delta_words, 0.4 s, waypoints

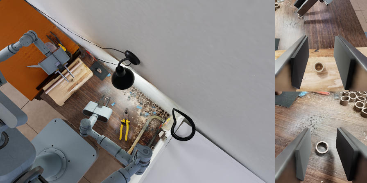R -183 1338 240, 27 64 72, 94 0 -35, 33. L -393 1220 347, 49 66 -57, -71 -8 -70, 33. Camera 1382, 2 98 21, 100 -2 0

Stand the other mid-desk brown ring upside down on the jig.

R down 6 near 1 open 1 L right 4 up 17 near 5 tipaway 0 open 1
